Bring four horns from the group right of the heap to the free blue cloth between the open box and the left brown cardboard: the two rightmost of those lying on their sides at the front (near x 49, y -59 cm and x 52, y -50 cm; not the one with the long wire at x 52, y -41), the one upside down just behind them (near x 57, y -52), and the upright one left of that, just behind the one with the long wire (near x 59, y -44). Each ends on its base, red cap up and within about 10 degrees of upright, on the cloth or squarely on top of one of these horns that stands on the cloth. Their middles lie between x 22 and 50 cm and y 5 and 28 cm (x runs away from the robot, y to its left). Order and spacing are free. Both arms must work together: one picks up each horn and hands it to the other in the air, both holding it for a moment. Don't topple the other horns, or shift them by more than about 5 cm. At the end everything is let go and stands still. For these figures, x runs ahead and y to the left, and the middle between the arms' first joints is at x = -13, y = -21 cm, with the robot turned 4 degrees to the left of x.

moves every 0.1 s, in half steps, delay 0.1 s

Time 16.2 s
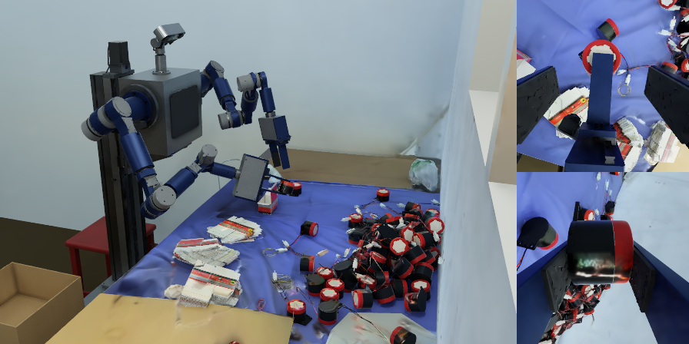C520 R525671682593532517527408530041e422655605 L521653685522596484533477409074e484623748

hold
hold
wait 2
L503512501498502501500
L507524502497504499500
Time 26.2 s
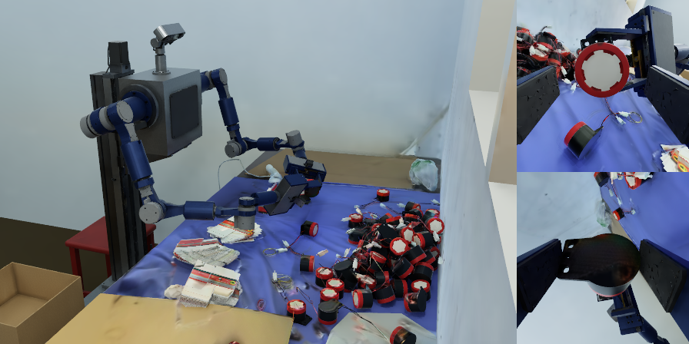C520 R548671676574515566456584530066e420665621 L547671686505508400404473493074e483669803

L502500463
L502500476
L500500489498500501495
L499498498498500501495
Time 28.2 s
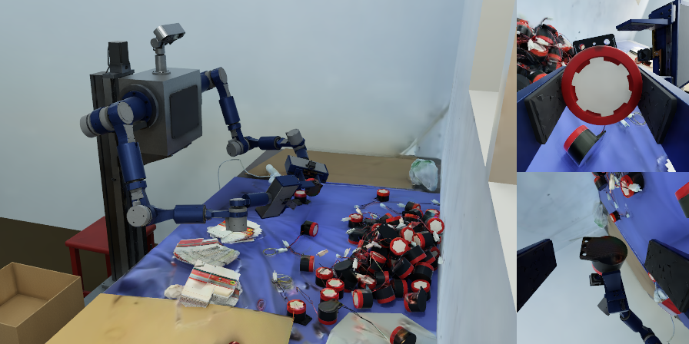C520 R540670664571521567456588519081e414664611 L549672684507518402405472488051e486667802

R487518394435476490500 L526524590553486506500
R492520396433474490500 L528526601560486508500
R497520399432474488495 L532524607562486505500
R497522399432474488495 L531526610562486505500
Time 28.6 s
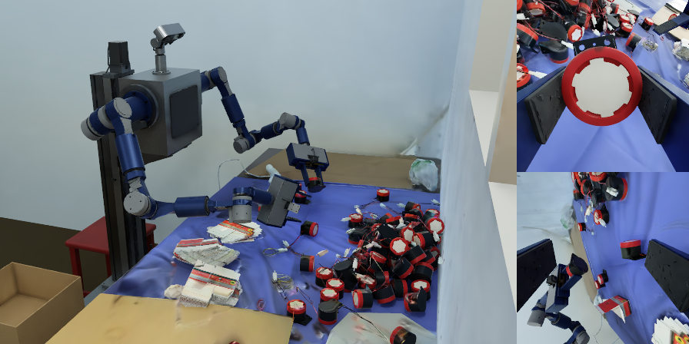C520 R537675642561548563465588467079e419651596 L553678704514556418409474467051e494663811

R500522400431474491489 L532532607560486508500
R502522399430472489489 L532536605560484508500
R503522401430472489489 L529550602558484507500
R504524401430474489492 L527564599554486508500
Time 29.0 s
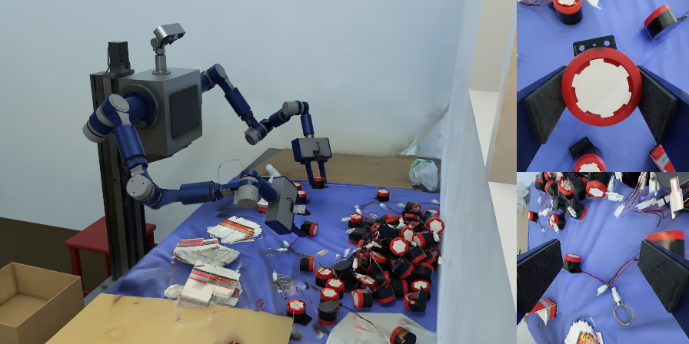C520 R537680620555572542485559420065e424639589 L560686728517587454415489448051e505652812

R507528402432474488500 L521580569539492507500
R509532401432474488500 L512592538522496503500
R518544426446480492500 L504578518509498501500
R529552451464486496500 L499560504
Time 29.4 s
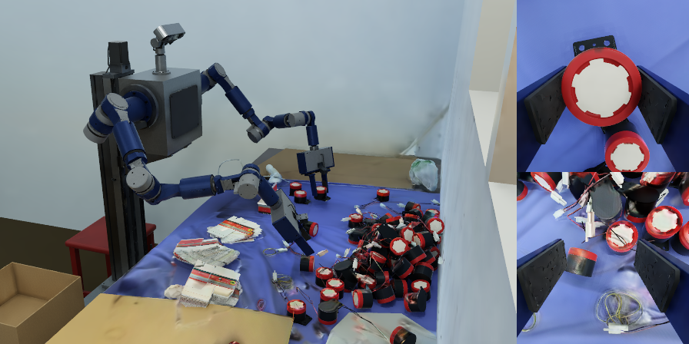C520 R539688599556582513506512401061e425635587 L563704741515597479419499441051e508649809

R527542480484494497500 L500540500
R521532499 L500526500
R513516502 L500512500
R503506501
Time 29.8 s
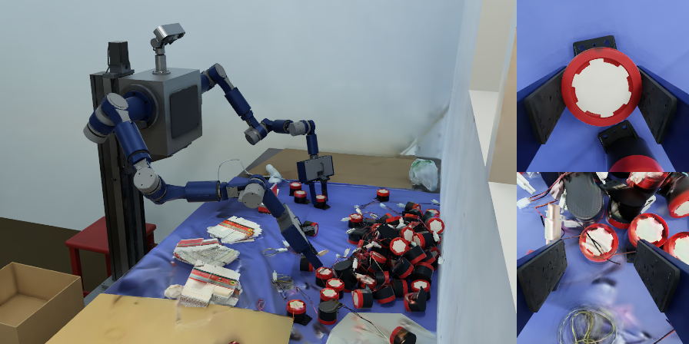C520 R543696594557582506510500401061e427636590 L564711741515597479419499441051e506651810

hold
hold
hold
R509510507 L500500500500500500524
R518520515 L500500500500500500524
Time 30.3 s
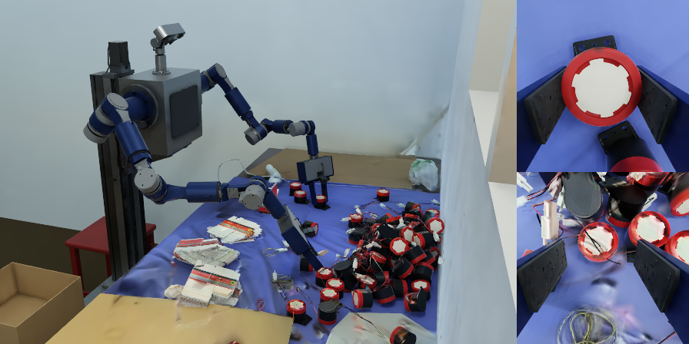C520 R544697595557582506510500401060e428636591 L564711741515597479419499441059e506651810

R521526511 L499482503500500500507
R519528506 L498466505
R510516505 L495436504
R503502503 L494410506
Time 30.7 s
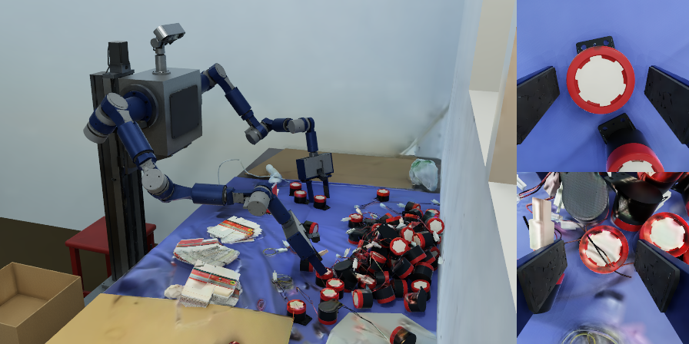C520 R548702597557582506510500401060e432637595 L563706742515597479419500442075e507650810

L496400499
L494402494
L495428491
L497454491
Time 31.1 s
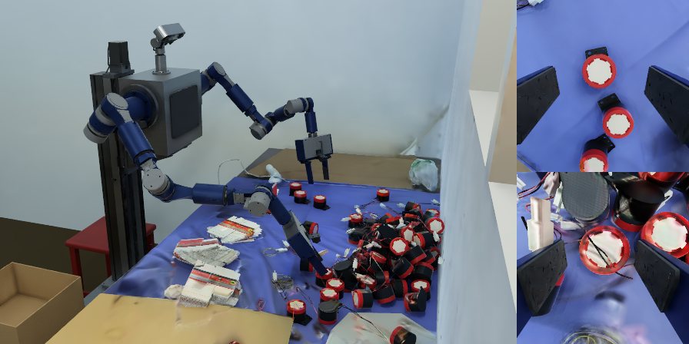C520 R548702597557582506510500401060e432637595 L561687741515597479419500442075e511643809

L498478494
L502494499
hold
hold
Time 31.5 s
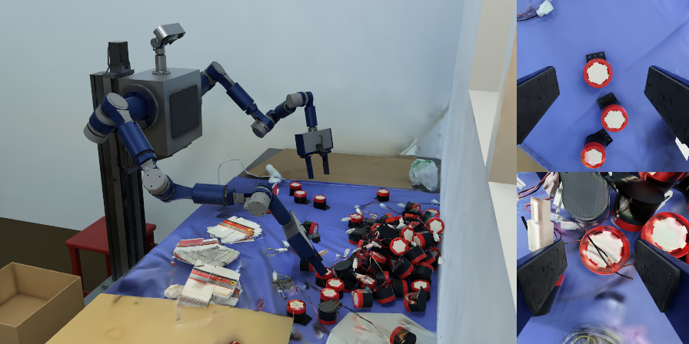C520 R548702597557582506510500401060e432637596 L561682741515597479419500442075e513641807

R506506500
R512512498
R513516502
R513518502
R511516502
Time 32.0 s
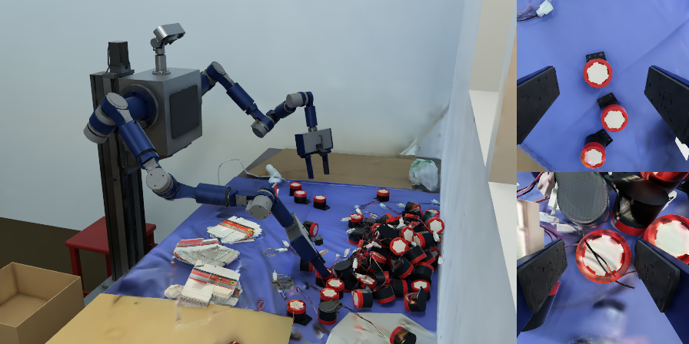C520 R550705597557582506510500401060e434637598 L561682741515597479419500442075e513641807

R511514502
R507508502500500500495
R503502501500500500495
R500500500500500500489
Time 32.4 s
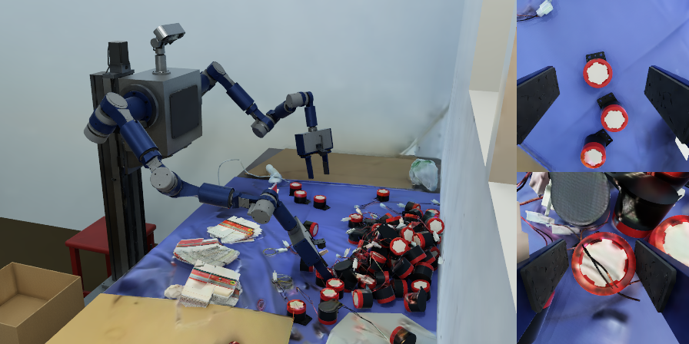C520 R552707597557582506510500401057e437636600 L561682741515597479419500442075e513641807

R500500500500500500489
R500502500500500500489
R500502500500500500495
R500500500500500500495
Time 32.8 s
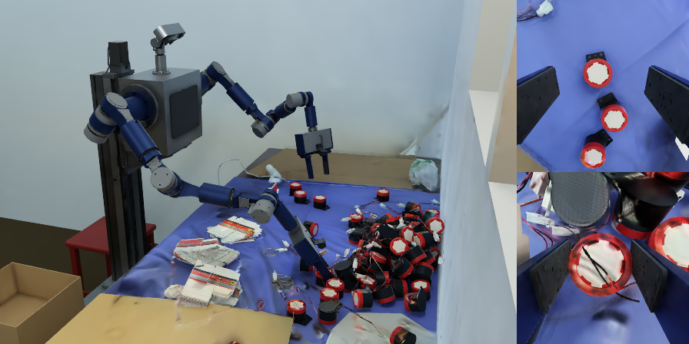C520 R552707597557582506510500401050e437636600 L561682741515597479419500442075e513641807

R495482504500500500495 L494492489497502497500
R489466504500502500505 L490486478492506495500
R482438515 L483478464487510492500
R478416527502498499500 L477472453481514490500
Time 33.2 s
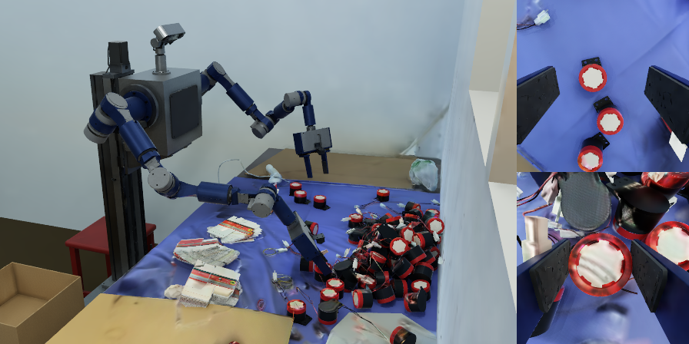C520 R550701598557582506509501400050e435636598 L560680737517595474417500444075e512643807

R485420569508494499500 L472464440476518485500
R489428606515496501500 L465458427473520484500
R496440625519494500500 L464454424470522483500
R500450630520492497500 L463452420468522482500
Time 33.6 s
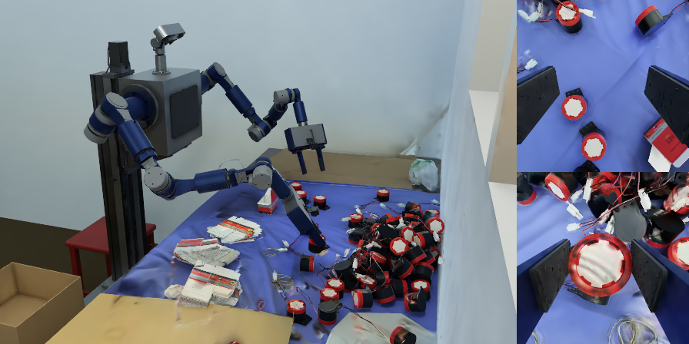C520 R548685615557581514512509401050e434636596 L553671723522586454410500456075e509648808

R501460633521494499500 L462456418468522482500
R502464635521494499500 L461458416470522483500
R503464637521492499500 L466462419473520484500
R503466637521492499500 L471466419473520484500
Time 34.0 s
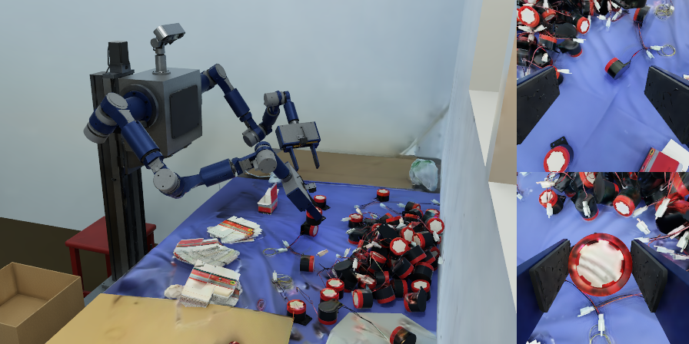C520 R548676644557577529516524404050e438638604 L545661705523569431404504472075e504654807

R504470628518494498500 L482486432481514490500
R504472616516496498500 L492504443489508493500
R502478589513496500500 L499512462495504498500
R502484565511496500500 L503512478
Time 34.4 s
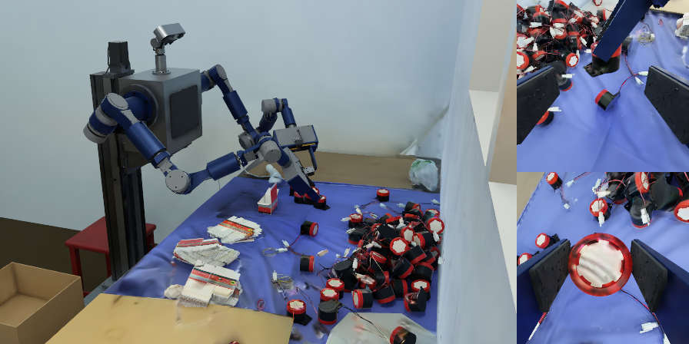C520 R548669671556572542521536409050e443641615 L542658691521558421402508480075e500657803

R501492533 L502506489
R499498509
hold
hold
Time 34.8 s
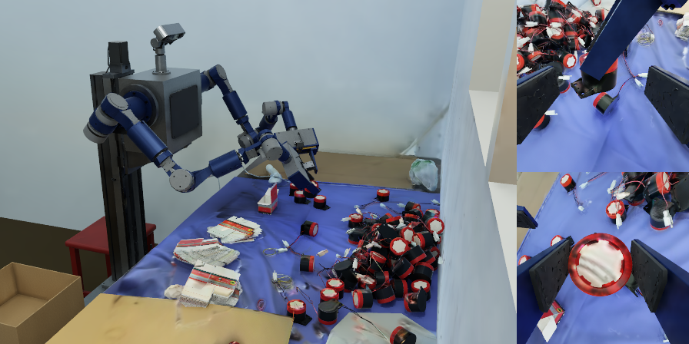C520 R548668677555570545522540411050e444641619 L542660689520558421402508480075e500657802

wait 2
L505508492500502500500
L509514484500506500500
L514526467500508500500
L519538453500506500500
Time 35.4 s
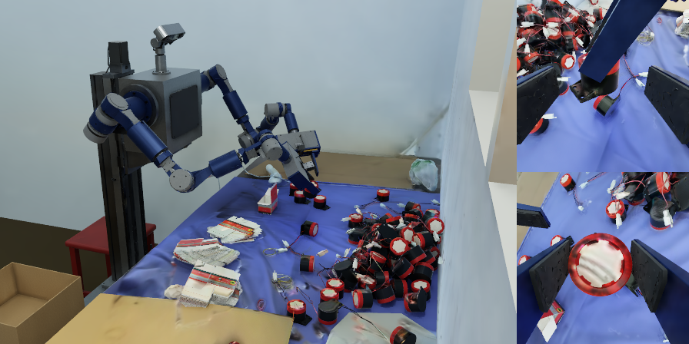C520 R548668677555570545522540411050e444641619 L544663686518558421402508483075e500656800

L515536452
L509530454
L505520466
L504512482
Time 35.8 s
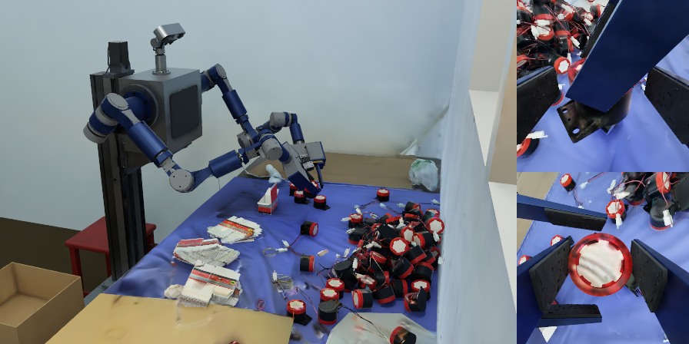C520 R548668677555570545522540411050e444641619 L547670677517558420401508485075e500655795

L503506490500502500495
L501502497500502500495
L500498500500500500489
L500500500500500500489
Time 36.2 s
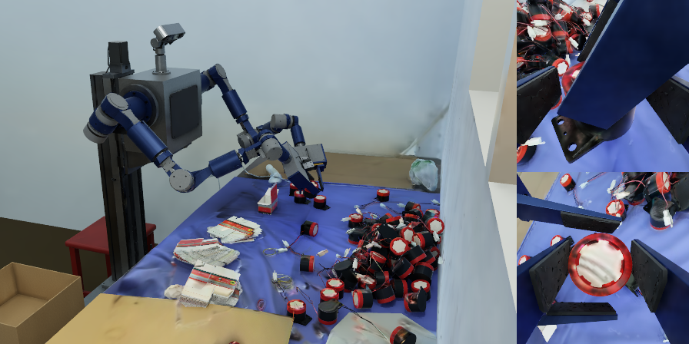C520 R548668677555570545522540411050e444641619 L547671675516558420401508486068e500654793

L500500500500500500489
L500500500500500500489
L500500500500500500489
L500500500500500500489
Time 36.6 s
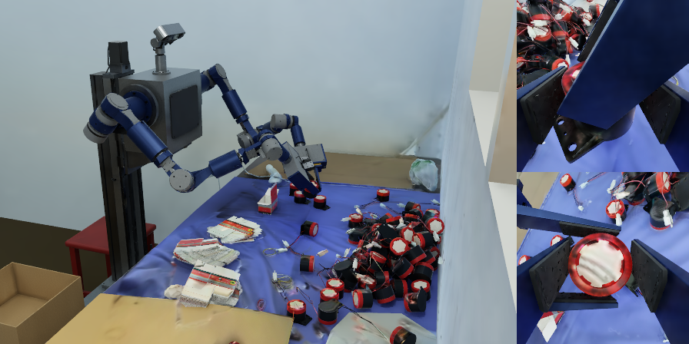C520 R548668677555570545522540411050e444641619 L547671675516558420401508486053e500654793

L500500500500500500489
L500500500500500500495
R500498500500500500516 L500500500500500500495
R499500498500500500516 L500500500500500500495
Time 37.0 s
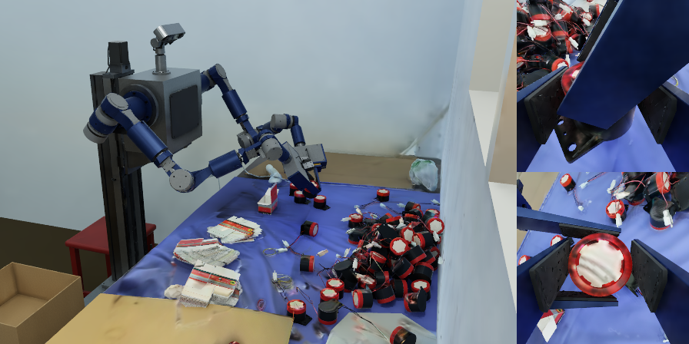C520 R548668677555570545522540411055e444641619 L547671675516558420401508486051e500654793

R490486491500500500505 L500500500500500500505
R479472484
R461454463 L507502521497498499500
R446438445 L514504539496494499500
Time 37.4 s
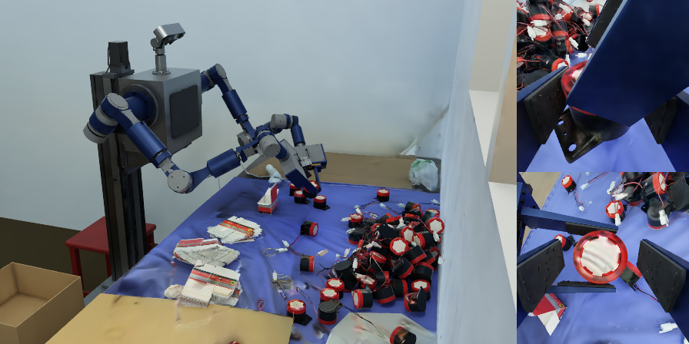C520 R545664674555570545522540411066e442641615 L547671675516558420401508486051e500655794

R449454423 L526510567492492501500
R452474409 L533514586489490498500
R465486426 L537518603489488498500
R478492451 L541518615487486498500
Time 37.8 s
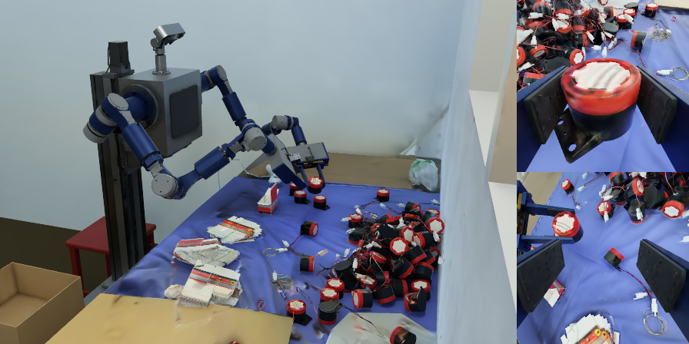C520 R535655658555570545521540411066e437641604 L554673691522552417403508479051e496661808

R489496476 L545520618487486498500
R498500494 L542520617487486498500
L542520617485486499500
L542522617485486499500
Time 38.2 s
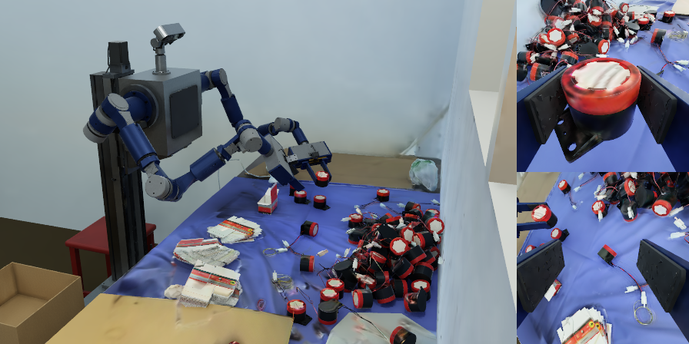C520 R533654653555570545521540411066e434641601 L563676716532542415406507468051e488665828

L542526617487486500500
L542528617487486500500
L541532615485486499500
L541536613485486499500
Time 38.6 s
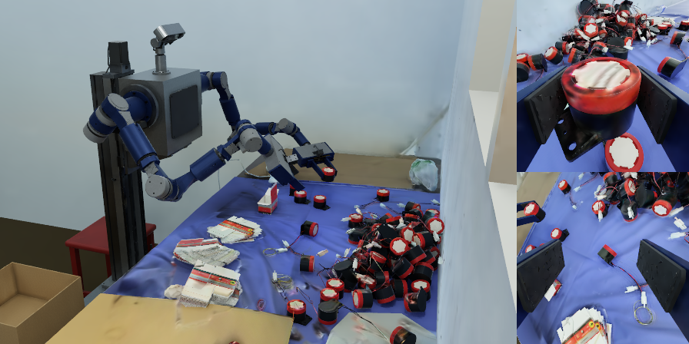C520 R533654653555570545521540411066e435641601 L573681741541531414409505458051e481665845

L539548607485488501500
L537558602485488501500
L527572573488490502500
L517586547492494501500
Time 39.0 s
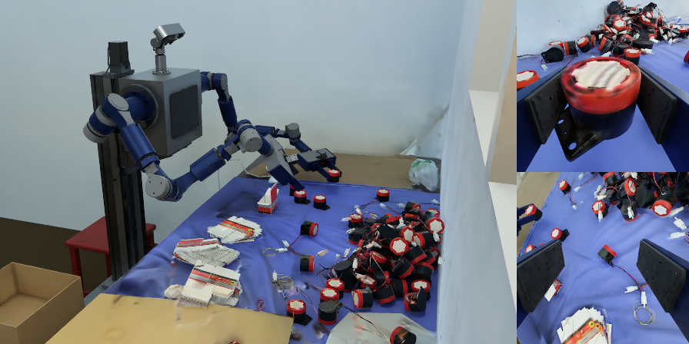C520 R533654653555570545521540411066e435641601 L581692764549523416414501450051e475667846

L507574521
L503554501
L501536497
L501522497
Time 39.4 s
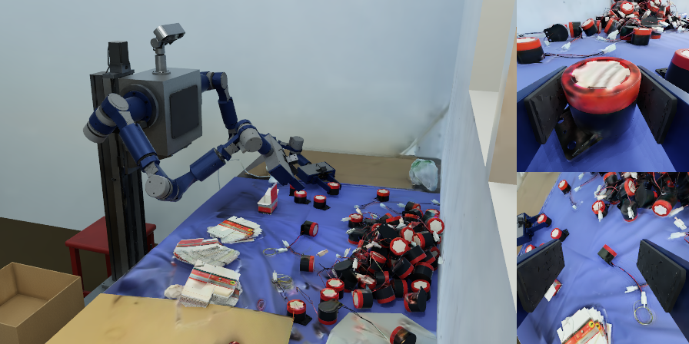C520 R533654653555570545521540411066e435641601 L582708768551521416414500448051e475670838

L502510499
hold
hold
hold
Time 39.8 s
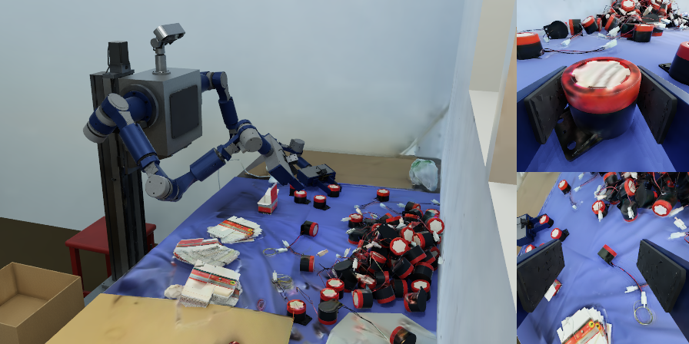C520 R533654653555570545521540411066e435641601 L583709767551520416414500448051e476670836

L500500500500500500523
L500498500500500500523
L494488506500500500507
L490478514
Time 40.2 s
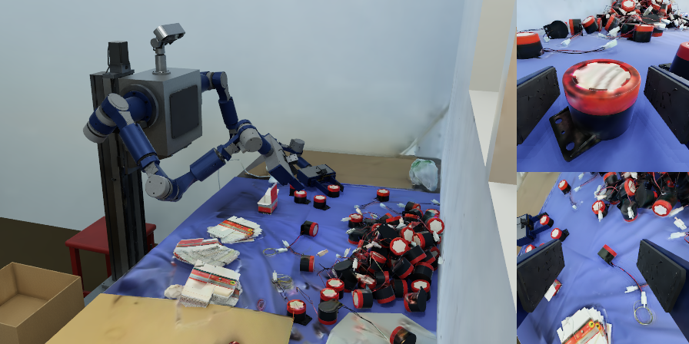C520 R533654653555570545521540411066e435641601 L583708768551520416414500448074e476670837

L484456525
L478436533
L480428522
L484424508
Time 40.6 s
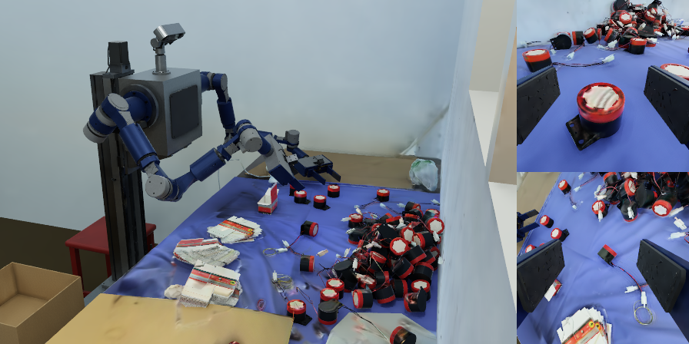C520 R533654653555570545521540411066e435641601 L579697772551520416415499448074e470669844

L489444500
L494466496
L497484497
L499496498
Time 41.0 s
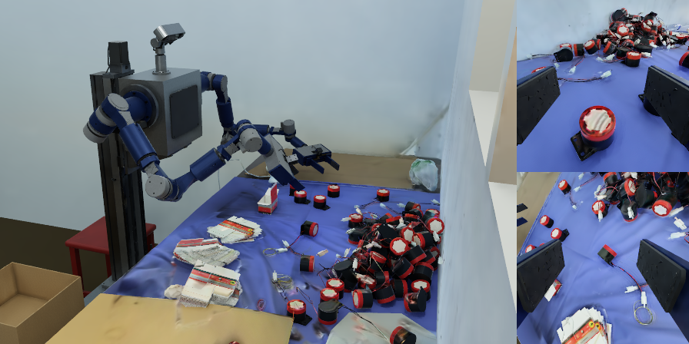C520 R533654653555570545521540411066e435641601 L577686773551520416415500448074e468668850

hold
hold
hold
hold
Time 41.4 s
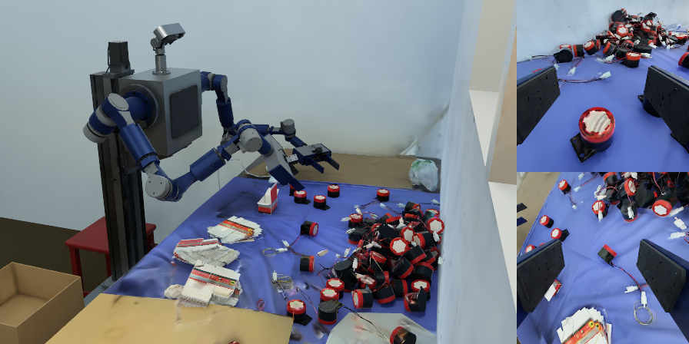C520 R533654653555570545521540411066e435641601 L577686772551520416415500448074e468668850

hold
hold
hold
hold
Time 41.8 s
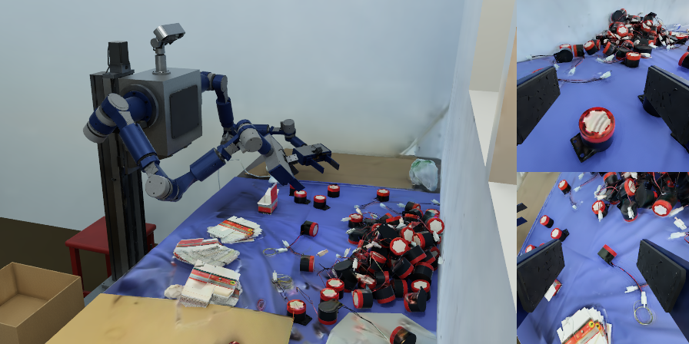C520 R533654653555570545521540411066e435641601 L577686772551520416415500448074e468668850

hold
hold
hold
hold
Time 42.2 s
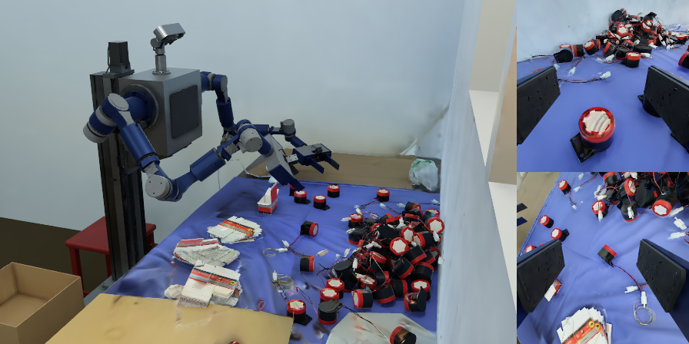C520 R533654653555570545521540411066e435641601 L577686772551520416415500448074e468668850

done
